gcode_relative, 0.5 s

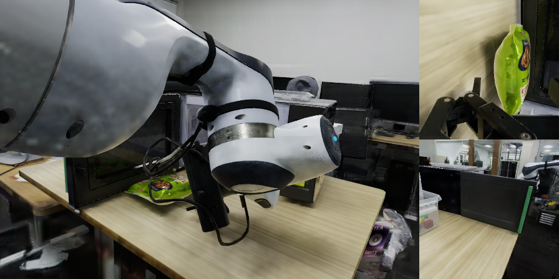R 533 -229 64, 14 85 -51, 10 49 86, 80. Camera 105 -600 311, 79 57 -23, 60 -80 5

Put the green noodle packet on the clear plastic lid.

G91 G1 X7.2 Y39.2 Z-4.3 A4.1 B-0.8 C-0.1 S79.6
